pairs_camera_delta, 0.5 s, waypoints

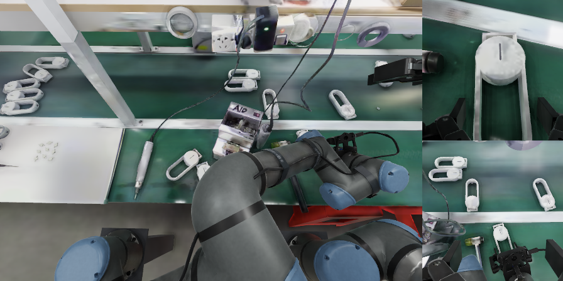R 378 -126 413, 0 -9 100, 100 0 0, 88. L 412 41 795, -16 -18 97, 96 -24 11, 77. Camera 762, 0 -42 -91

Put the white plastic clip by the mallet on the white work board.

L: position x=+0 y=+1 z=+2 rotation rx=-0.5 ry=-0.4 rz=-0.6 grip=-27
